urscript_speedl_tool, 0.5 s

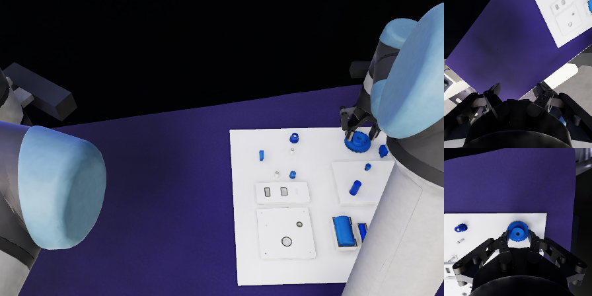R 329 762 603, 0 100 1, 100 0 3, 45. L -250 486 281, -2 100 1, 85 2 -53, 85. Camera 803, 0 81 59, 100 0 0

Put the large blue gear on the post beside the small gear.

speedl(in_tool([0.000, -0.001, 0.000, 0.00, 0.00, 0.00]), a=5) # right
rq_move(178) # right
speedl(in_tool([0.000, 0.000, 0.000, 0.00, 0.00, 0.00]), a=5) # left
rq_move(0) # left
